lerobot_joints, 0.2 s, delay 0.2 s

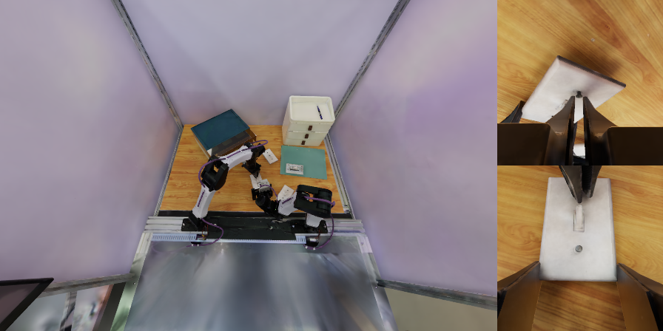R joints 73 100 24 45 52 25, 218 -32 26, 91 26 -33, 29 -96 2, 70. L joints -41 128 105 -66 2 -87, 299 -8 41, -2 -3 -100, 72 -69 1, 5. Camera -158 25 954, 50 1 -86, 2 -100 0
{"right_j1.pos": 72.6, "right_j2.pos": 100.4, "right_j3.pos": 23.6, "right_j4.pos": 44.7, "right_j5.pos": 52.0, "right_j6.pos": 25.5, "right_grip.pos": 81, "left_j1.pos": -41.1, "left_j2.pos": 128.1, "left_j3.pos": 105.0, "left_j4.pos": -66.3, "left_j5.pos": 1.8, "left_j6.pos": -87.2, "left_grip.pos": 6}

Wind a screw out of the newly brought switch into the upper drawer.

{"right_j1.pos": 72.6, "right_j2.pos": 100.4, "right_j3.pos": 23.6, "right_j4.pos": 44.7, "right_j5.pos": 52.0, "right_j6.pos": 25.5, "right_grip.pos": 66, "left_j1.pos": -41.4, "left_j2.pos": 126.8, "left_j3.pos": 105.0, "left_j4.pos": -68.8, "left_j5.pos": 0.1, "left_j6.pos": -95.7, "left_grip.pos": 0}
